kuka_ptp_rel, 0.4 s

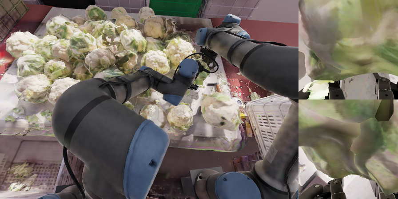R joints -93 -125 -80 -77 103 -134, 638 -416 83, -19 23 -95, 78 62 -1, 40. L joints -128 -130 -88 -26 88 3, 530 -296 78, 33 -30 -90, -68 -73 -1, 44. Camera 76 5 760, 48 -9 -87, -10 -99 4

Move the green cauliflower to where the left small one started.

R: PTP_REL {A1 2.19, A2 1.86, A3 -3.84, A4 2.58, A5 1.14, A6 3.88}
R: GRIP(39.6)
L: PTP_REL {A1 2.07, A2 2.97, A3 -6.12, A4 3.15, A5 -1.70, A6 3.16}
